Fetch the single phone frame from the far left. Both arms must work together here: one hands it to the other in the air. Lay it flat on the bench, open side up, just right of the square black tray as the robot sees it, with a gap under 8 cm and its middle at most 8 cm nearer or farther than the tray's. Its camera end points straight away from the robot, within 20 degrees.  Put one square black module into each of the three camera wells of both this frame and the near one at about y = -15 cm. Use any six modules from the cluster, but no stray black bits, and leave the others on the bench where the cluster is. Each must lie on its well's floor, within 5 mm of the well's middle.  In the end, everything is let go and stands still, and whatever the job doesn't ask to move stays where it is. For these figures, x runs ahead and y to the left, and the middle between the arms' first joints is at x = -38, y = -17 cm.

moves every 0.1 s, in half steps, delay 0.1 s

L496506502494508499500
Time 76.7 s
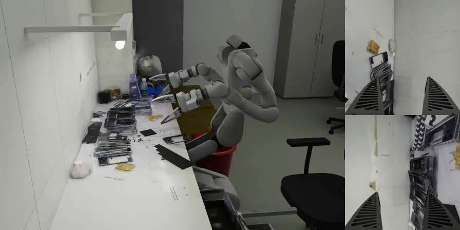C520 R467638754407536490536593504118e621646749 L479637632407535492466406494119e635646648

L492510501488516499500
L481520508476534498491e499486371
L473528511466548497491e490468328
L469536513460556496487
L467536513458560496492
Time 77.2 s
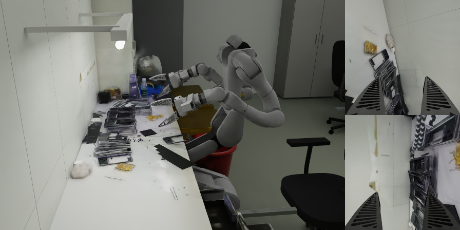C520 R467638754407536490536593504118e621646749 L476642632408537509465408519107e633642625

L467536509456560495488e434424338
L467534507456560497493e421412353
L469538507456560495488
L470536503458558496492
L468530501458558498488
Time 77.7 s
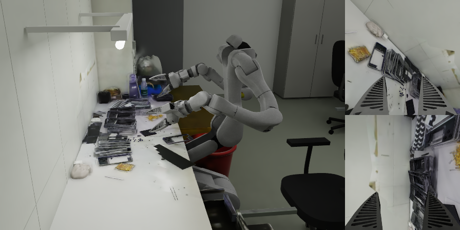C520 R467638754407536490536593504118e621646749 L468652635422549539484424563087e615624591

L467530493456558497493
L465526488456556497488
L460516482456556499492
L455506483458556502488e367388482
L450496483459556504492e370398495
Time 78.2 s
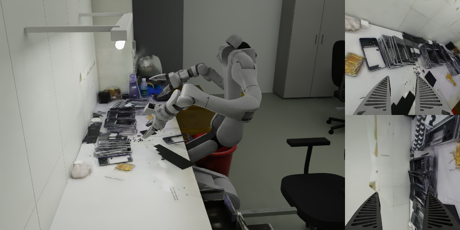C520 R467638754407536490536593504118e621646749 L464666638452570553521451584067e582604579

L444492474455556505488e372412509
L443492484455560503492e367420523
L441490492455564503488e366418536
L436490495455568505493e366420551
L434490499453570505489e371422563
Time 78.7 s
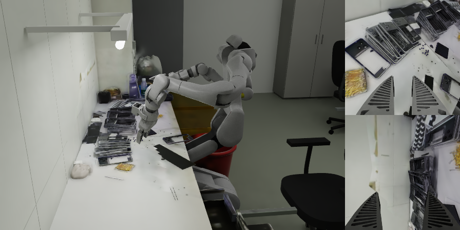C520 R467638754407536490536593504118e621646749 L458677636478587543559476577047e554587583

L435490503455568503492e382426576
L434490511461562504488
L441502510463558504492
L454532513472544501493
L461554512482532500500e444494573
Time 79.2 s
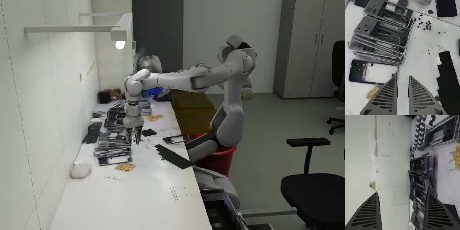C520 R467638754407536490536593504118e621646749 L447683634495599516592498540028e529575600

L475558507490516501500e462500552
L473536509498506504500
L485516507
L498510504
L500504504
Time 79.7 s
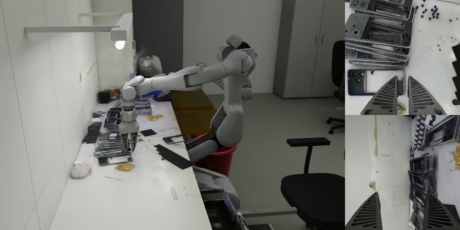C520 R467638754407536490536593504118e621646749 L442693635496599509595501530026e521576609

L502502502
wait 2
L504514502
L508524501
L508528501
L506528501
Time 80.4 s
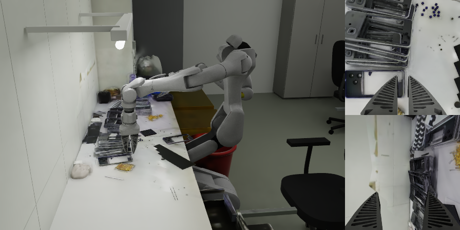C520 R467638754407536490536593504118e621646749 L443696635496599510595501530026e521577610

L502522500e493498509
L500516502e493492511
L490496501500500502474
L494496501500500502474
L496496500500500500492
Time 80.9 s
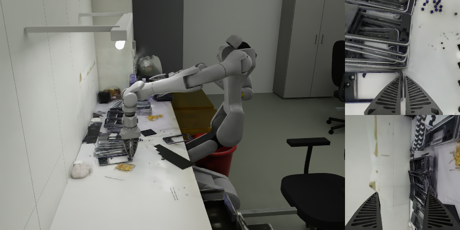C520 R467638754407536490536593504118e621646749 L444700635497599510595500530005e520578611

L498496500
hold
hold
hold
L500482500
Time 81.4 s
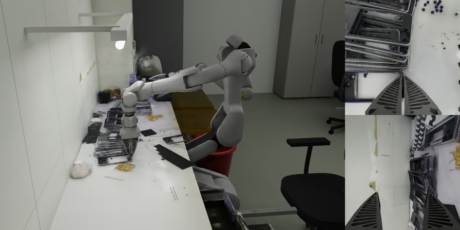C520 R467638754407536490536593504118e621646749 L444700635497599510595500530002e520577611

L500464500
L512442499
L524430500
L556452506
L583476511e548464441
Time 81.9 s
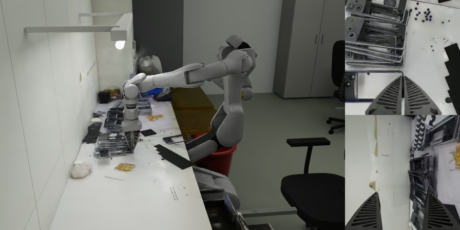C520 R467638754407536490536593504118e621646749 L448689637497599510596500529002e524571606

L599492510e555474437
L595490510
L599496510
L601498510
L578500506
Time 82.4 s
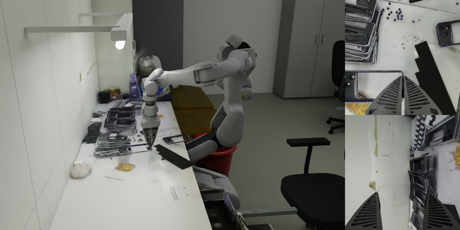C520 R467638754407536490536593504118e621646749 L472687642497599510596500529002e536567593

L556502504
L526502499
L510502497
L500502496
hold
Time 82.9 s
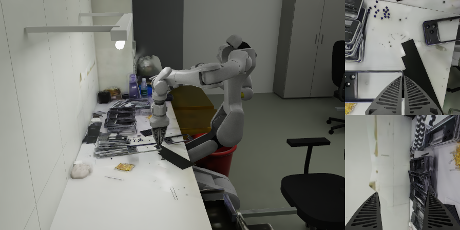C520 R467638754407536490536593504118e621646750 L482687643497599510595500530002e541568589

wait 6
R499504492506490501500 L501500506
R497508486512482501500 L503500510500502500498
R493518467526464501490 L510500523500506500498
R491524453536448502490e451522664 L513500533500508500498
R489526447544440503486e432506694 L515502548500512500498
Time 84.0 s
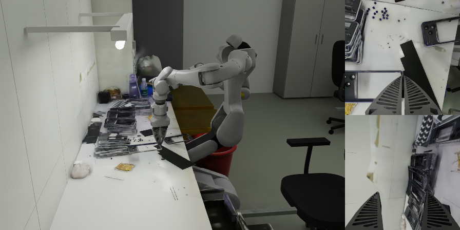C520 R467641750410538478533592521111e617648763 L483687645497599510596500528002e540568589

R489528447546438503492 L518502556498514500498
R489528449546438503487 L524502565498516500498e465490531
R487528450546438503492e381440661 L525502571498516500498e462488536
R487526452546438505487e372416652 L515494570498518502498
R488530457546438503491 L517496570498518500498
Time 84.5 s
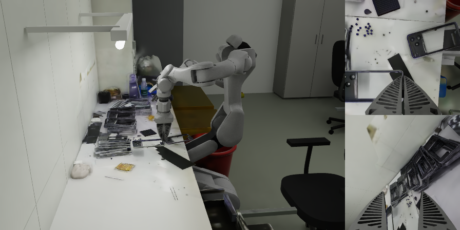C520 R465648737430550450508576565089e593642803 L488688659498600509599500517002e533567596

R489528455546438503487 L521498571498518500498
R482520460546438505492 L525502571498518500498
R477514466546438507487e335376541 L527502571498518500498e462488552
R468504475545442511491 L527502571498516498498e462482556
R461496470547438513487e313456441 L513496572500516502498
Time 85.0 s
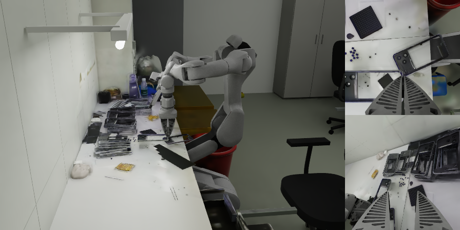C520 R467660723462571441468549581066e558619821 L494688676501600507600499503002e524567606

R460494460549430513492e295468399 L513496572500518502498
R459494448553420513487e289430386 L522500565498516500498e471482563
R460492438557414514491e294360392 L522502563498514500498e473476568
R460492440561412512487e308308388 L506496557500512502498
R455494451565410513492e328284370 L505496547500510502498
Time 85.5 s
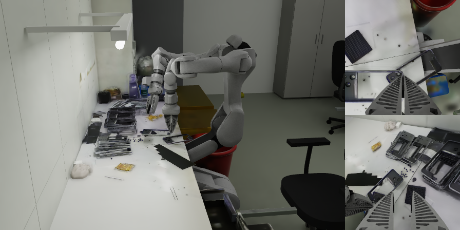C520 R465668713485586450432528568044e526610806 L499688692501600506600499490002e517564620

R450496463571408515487e349286342 L507498533500508500498
R445496472573406516491e376294316 L504500521e497468534
R446518476567420515491e412334318 L501500510e499460528
R445538472559432514500e440376321 L487490511
R449536473539454514500e466426364 L491494507
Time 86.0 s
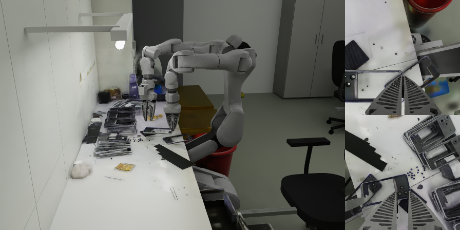C520 R462677702502598480405508530025e504585783 L501688697502600506599499486002e515559627

R464524462515478510500e488474420 L496498504e502472516
R486516478502494504500 L498500504e503474514
R497506492 L487492509
hold
L500504496
